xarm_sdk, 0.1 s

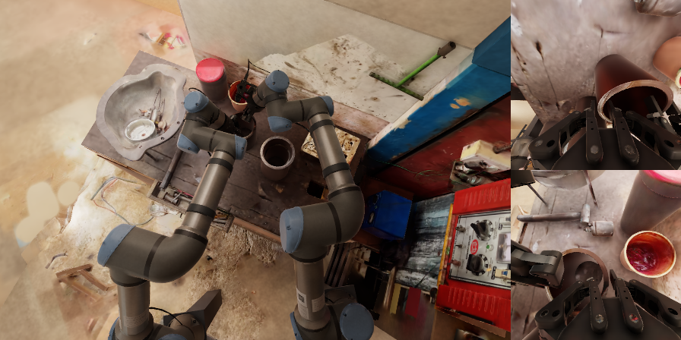R 833 -51 141, 12 39 -91, 90 -43 -7, 28. L 728 -13 140, -12 -40 -91, 91 -42 6, 28. Camera 291 -17 1248, 26 -4 -97, -15 -99 0
right.set_servo_cartesian([833.2, -51.5, 141.1, -175.9, -23.6, 62.9])
right.set_gripper_position(271)
left.set_servo_cartesian([728.0, -12.8, 139.9, 176.1, 24.4, 63.4])
left.set_gripper_position(271)

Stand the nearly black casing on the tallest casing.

right.set_servo_cartesian([834.6, -48.6, 141.9, -175.9, -23.6, 62.9])
left.set_servo_cartesian([728.0, -13.0, 142.1, 176.1, 24.3, 63.4])
left.set_gripper_position(277)
